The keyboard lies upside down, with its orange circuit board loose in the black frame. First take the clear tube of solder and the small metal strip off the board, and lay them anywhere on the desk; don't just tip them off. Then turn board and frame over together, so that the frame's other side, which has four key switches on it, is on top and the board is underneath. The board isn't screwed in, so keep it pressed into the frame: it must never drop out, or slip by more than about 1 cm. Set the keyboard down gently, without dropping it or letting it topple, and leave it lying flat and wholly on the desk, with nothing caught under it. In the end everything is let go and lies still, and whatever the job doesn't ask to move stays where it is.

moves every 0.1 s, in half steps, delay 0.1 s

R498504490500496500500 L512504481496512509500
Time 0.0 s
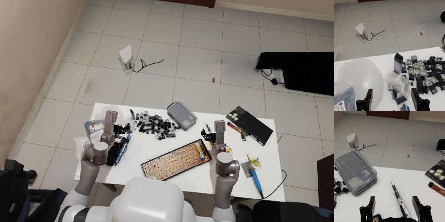C563 R560774363497557582600501503070e560768235 L446775375522558578596500473070e399762254

R494510483502494500500 L525508462491526516500
R497514476502492500469 L529508455490530521460
R495516475500492500469 L527506455492530520460
R496514474500492500480 L529506455492532520467e431448533
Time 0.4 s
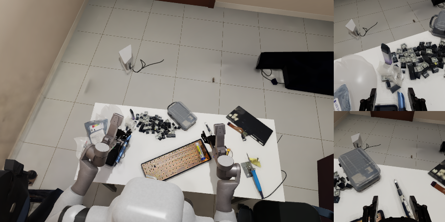C563 R559775360493556583600501508052e562767231 L451778367528566570590508457049e391758257

R495514475502492500500 L527508455490530521486e432442543
R496516474502492500500 L524508458491530523495
R495518475500492500500 L528506457492532522500
R497516476500492500500 L528506457492532520500
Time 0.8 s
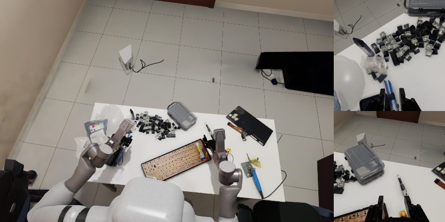C563 R558778356488554583599501514040e564764224 L457780357532575558576516437026e380748264

R495514475500492500500 L527506455492530520500
R496514474500492498500 L524506458492530522500
R495514475502492500500 L524504458492532522500e473414582
R495514475502492500500 L523504462492532522500
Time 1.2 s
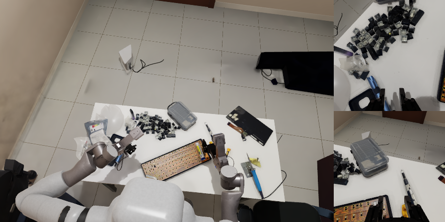C563 R557780352483553583598501519040e566762218 L463783347533583544558519421026e373735277

R495516475500492500500 L523502462494530522500
R495514475500492500500 L525504462492530522500
R496514474500492500500 L525504462492532522500
R495516475500492500500 L525504466494532522500
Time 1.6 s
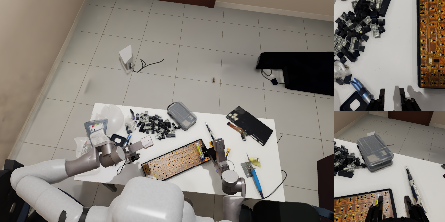C563 R556782347478552582597501525040e568759213 L468785337528591531536519409026e374720293

R495516477502492500500 L525506462494532520500
R495516475500492500500 L526508462492532520500
R496518474500494500500 L526510460492530520500e563430574
R496516474500492500500 L528512459494530522500
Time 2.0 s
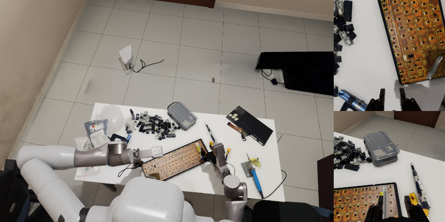C563 R554785343474551582595500530040e569756208 L474787327521596518512516402026e382707308

R496518472500492500500e516480478 L528516457492532522500
R497516476500494498500 L531520454492530520500
R498516480500494498500 L526520462495524515500e581464544
R497510484 L521518467497520513500
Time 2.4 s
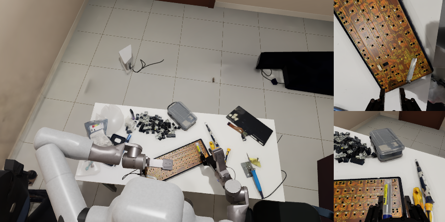C563 R553787338470550581594500535040e571753204 L479791317511599509490510401026e397698320

R500508490 L509508486498510509500
R500506492500498500500 L509508486497508507500e542468513
R498504492500496500500 L511510483497508507500e550458516
R500508490 L510508488499510506500
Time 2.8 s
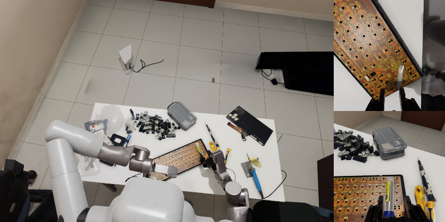C563 R553788337468550581593499537040e572751203 L482793312505600505481506402026e408693324

R500506492 L509506492499508504500
R499504494500498500500 L508506490499506504500e540468506
R499504494 L506506490499506504500e546458504
R501504494 L503504497501508506500
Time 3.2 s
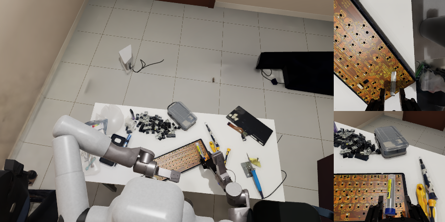C563 R552789335467550580592499538040e572751202 L484795309503600503476504403026e416689326

R501506494500498500500 L505506495499506504500
R499504496 L505504495e537468500
R501504496 Le530468498
L497498507
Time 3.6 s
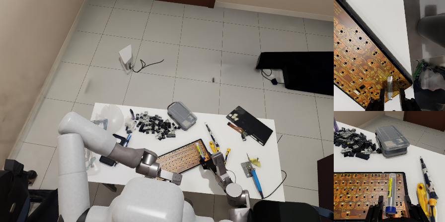C563 R552789335466550580592499539040e572750201 L485796307501600502473502404026e422684326

hold
hold
hold
R492510518498506500500 L500508502501502504500
R485516534497512503500 L501516504501504506500
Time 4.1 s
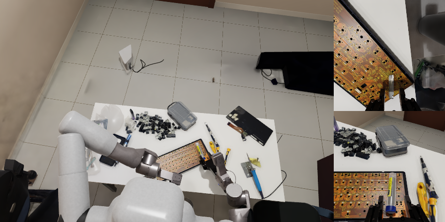C563 R553790335467550580592499538040e572750202 L485796308500600503472503404026e424681326

R477514538499512504500 L502518502501504506500e545484499
R485506526500508502500 L500512498e542476497
R490510519498506500500 L497506505503500503491
R494514518 L499506504502500502491
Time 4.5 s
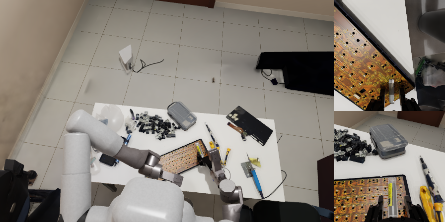C563 R550793340472551581595501532040e568755206 L485799308497600504471503404024e430679326

R491514516500504502500 L500506502500500500494
R493510514 L500506498
R492508510 L500504498e508496498
R496508509 L500504498e510496498
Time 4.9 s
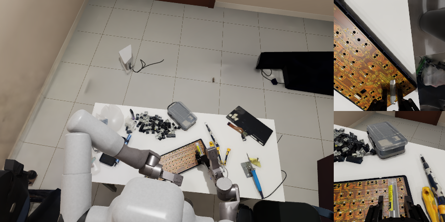C563 R549796343474551582595501530040e567757208 L485799308497600504471503404017e431679326

R498510509 L500504500
R497508507
R499504504500502500468 L500504500500500500494
R498500502500502500468 L500504498500500500494
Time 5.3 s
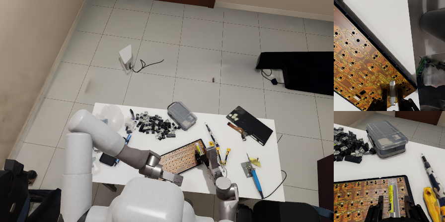C563 R548797344474551582596501530034e566758209 L485800308497600504471503404016e432679326

R498498502500500500480 L500504498
R498498502500500500490
R498498502500500500490 L500504498500500500488
R498498500500500500490 L500504498500500500489
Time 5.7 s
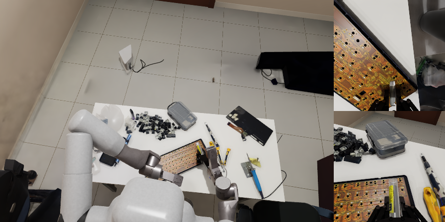C563 R548797344474551582596501529018e566758209 L485800308497600504471503404010e432679326

L500502500500500500492
L500502500500500500492
L500502500500500500492
hold
R509472492 L497474505
R517442486 L496446509498498500492
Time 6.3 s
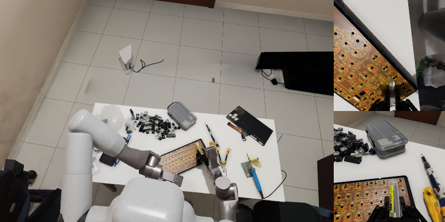C563 R548796344474552582596502529018e566757209 L485800308497600504471503404008e431678326

R538456469500504498490 L495454536500492498492
R552488456500506498490 L492480557502488498492
R554508447496506499490 L485494565500486498492
R556508447495504497490 L485498565500484498492
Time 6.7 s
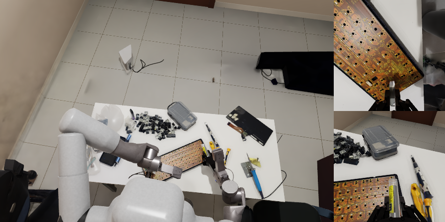C563 R556790338477552582596501526018e567753203 L483794315497600503476502403008e426673324

R558504449497504497490 L484500569500484498492
R558506449498506498490 L485500565500484498492
R557506449498506498490 L484500567500484498492
R556506447498506498490 L486500567500484498492
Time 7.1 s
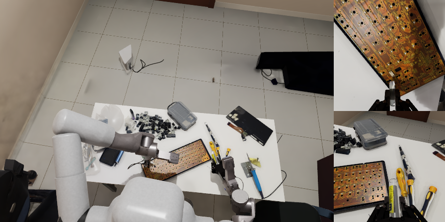C563 R567790328480553582597501523018e567746194 L481794327498600501486501401008e422673323

R557506449498504498490 L484500567500484498492
R558508447496506499490 L485502565500486498492e478520503
R560508446495506497490 L483502565500484498492e477526505
R558508449496506499490 L486504560498484498492
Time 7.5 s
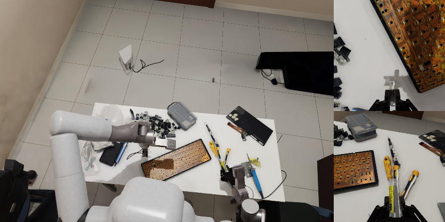C563 R578790319483554582598500520018e565740188 L478794340499600500496500400008e419675323

R557514451498506498490 L488514550500488498492
R550516455 L492524537500492500492e491532508
R541518461496504499490 L492526522498494500492e491536508
R529512473 L499516513498494498492
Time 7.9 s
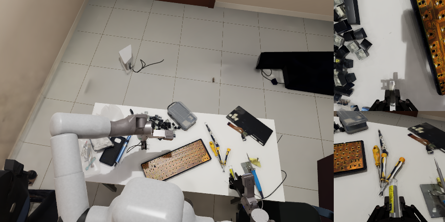C563 R588793310486555582599500517018e564736185 L475797350499600500503500400008e418679324

R514518487 L499518506
R507524492 L500520502
R503526497 L500520498
R502520500 L500518498e492524502
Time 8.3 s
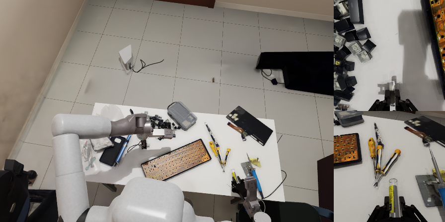C563 R590797307487556582599500516018e564735184 L475801351500600499505499400008e418683325

R502516500 L500516498e490524502
R502508500 L502510498
R502510502 L500508500
R500512502 L500508500
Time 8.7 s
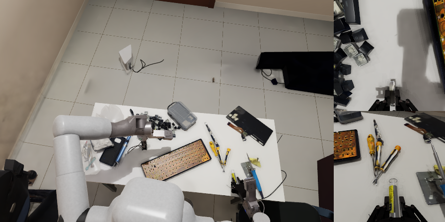C563 R591799307487556582599500516018e564736185 L475803351500600499505499400008e417686326

R500512500 L500508500
R502504502502500500518 L500502500500500500514
R502500502502500500518 L500498500500500500512
R500500500500500500514 L500498498500500500509
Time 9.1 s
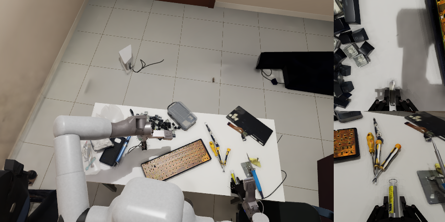C563 R591801307487556582599500516027e564737185 L475804351500600499505499400014e417687326

hold
hold
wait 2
R500472492 L506472501500500498500
R499444484500502502500 L513446501501498496500
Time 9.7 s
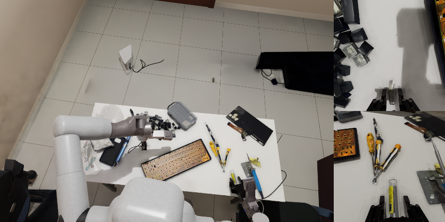C563 R590800307487556582599500516035e563736185 L475803351500600499505499400019e417687326

R483448479503506512500 L541456510504494489500
R467468479505508522500 L564480513504490483500
R470482482504506520500 L561496507503490485500
R470488486504508520500 L562500505503492485500
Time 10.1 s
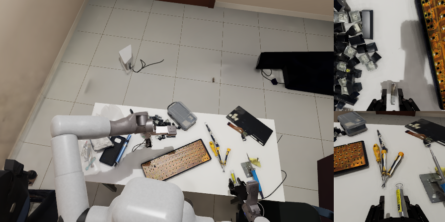C563 R586791304484552584599509512035e558732181 L484796352508600502510501401019e416686325

R465490487505508522500 L569502506504490483500
R465494487504506520500 L564502505502490483500
R465492487505508522500 L564504505502492483481e520520506
R461490488505508523500 L571502507504490483481e524522505
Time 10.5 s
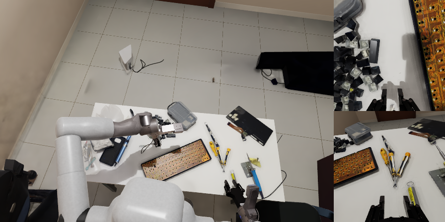C563 R579789301482547587597523508035e552730179 L497796354520598506518502402014e418691326

R465492487504508520500e491472486 L562502505503490485491
R465492487505508522490e499468484 L564502505501490484500
R458494485503506524490 L571502507502490483500
R465492487504506520494 L564502505503492485500
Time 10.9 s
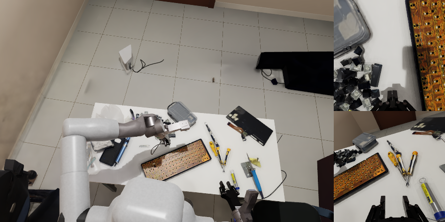C563 R572787299480540589592539503030e548726177 L510796356530595510526502403000e421695327

R465490489504508520500 L566502502502492483500
R465490489505508522500e497472488 L567502506502490483500
R467492489504506520500e510468488 L562504503503490485500e520544500
R477500489501502512500 L537504500502494491500e510532498
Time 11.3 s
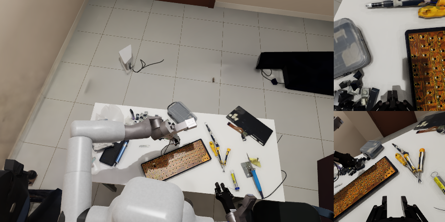C563 R565785298480534592586552500026e545723176 L523795358540590515532502405000e426701328

R482498492502502510500 L530504498500496492500
R484496493504504509500 L531500503500496492500
R484498493502504510500e515482493 L531502501500496492500
R487498495502502508500e523480493 L527502502501496494500
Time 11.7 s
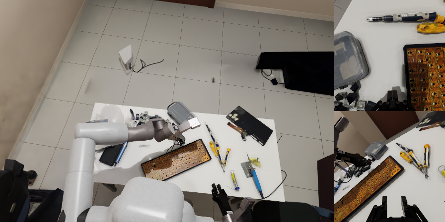C563 R562784297480530593581558499026e544720175 L530795359545588518536501407000e428705328

R486500493499500506500 L520504500499496496500
R491500496 L518502500501498496500
R491498496501502504500 L518502500501498496500
R491498496501502506500e514490497 L516502501e505522497
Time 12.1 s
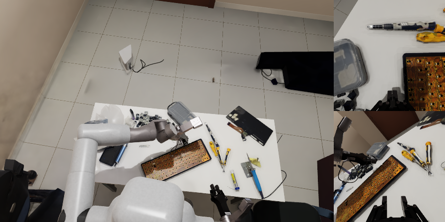C563 R559784296479529593579561498026e547717174 L533795359547586520538500407000e430707327

R491498496501502506500e518488496 L516502501499498496500e503522497
R493502495 L514502499
R497502497 L508502498
L503502497
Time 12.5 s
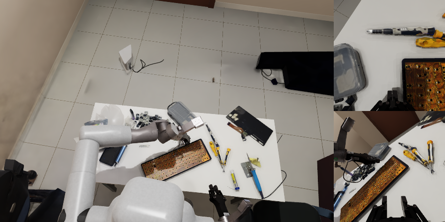C563 R558783295480528594577564498026e548716173 L536795360549585520539500408000e431710327

hold
hold
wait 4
R490502494501502512500 L500514500
R479506488503502524500 L502526498
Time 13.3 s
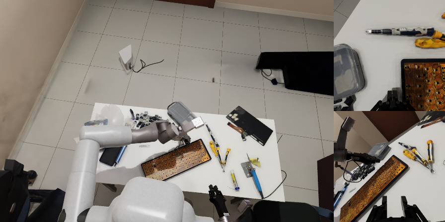C563 R558783295479527594576565498026e548716173 L536796359549585520539499408000e431711327

R472512486502502528500 L499534494
R475512487500502529500 L499536494
R475508487502502530500e513502501 L503522487
R475508487502502528500e515502501 L508510478
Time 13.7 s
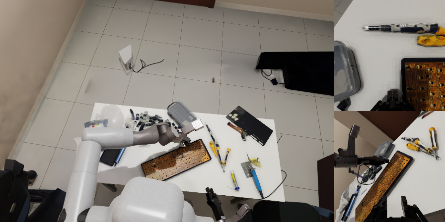C563 R553785292476521595562579498026e548716173 L537801359549585520539499408000e432713326

R470510486502500528500 L521502465500510500500e505516497
R471510488502502528500 L532500458500520500500e512512497
R473510487502502528500 L535500452498522498500
R473508487502502528500 L532500456500522500500
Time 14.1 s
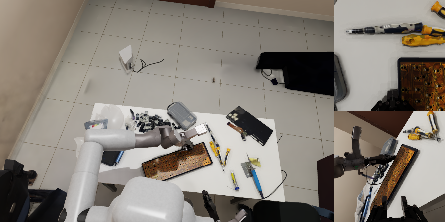C563 R547787289474515595544590498026e550717174 L541802352551585516531499405000e434715326

R475510489502502528500e511510504 L526500458500522500500
R475508489502502528500e513512505 L526498458502522500500
R471512490502500528500 L524500458502522502500
R471514490502502528500 L524500452500524502500e516506497
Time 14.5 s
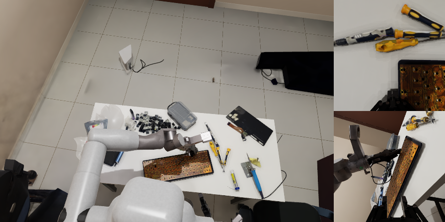C563 R543788286473508596525597499026e550719174 L547802343553585508516499401000e438715326

R472522494502502528500 L520498453500524500500e511510496
R471528498502502526500 L520500451498522498500
R477532505502502518500e512538516 L516500452500520500500
R482530510503500512500e516536517 L513500456500518502500
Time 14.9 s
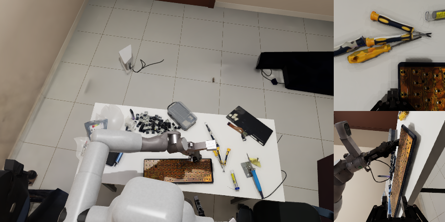C563 R537793284474503596507600499026e550724176 L551802334553585499500499400000e441715325

R484530512502498508500 L509500465500516500500
R486530513502500508500 L508500470502514500500e503510497
R492518510 L489498504502508502500e488508501
R497504507 L474496530
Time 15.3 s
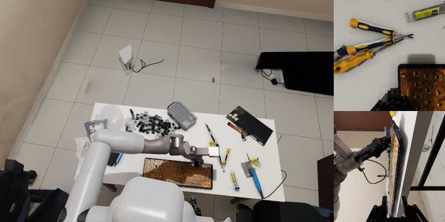C563 R535800286474501596501600500026e552730179 L553802328553585495489500401000e442714325

R499498504 L445500540500496510500
R499498504e515500501 L428502528503496516500
R499496504e516500501 L439500509503498514500
L438500507501498514500e462498502
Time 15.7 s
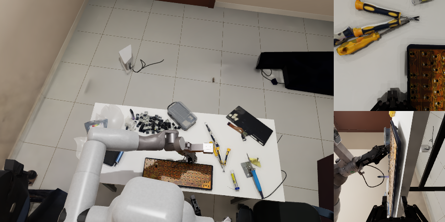C563 R534800286474500597500600500026e552731180 L543802332547588495491499400000e436713326

L436500506501498514500e462500502
L442500504501498512500
L464500502502500508500
L470498504501498506500
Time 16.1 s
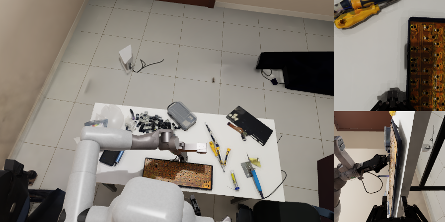C563 R534800286474500596500600500026e553731180 L531803333539592496492499400000e430712327

L466500503500498508500
L466500505502498508500
L474500504
L478500501501500504500
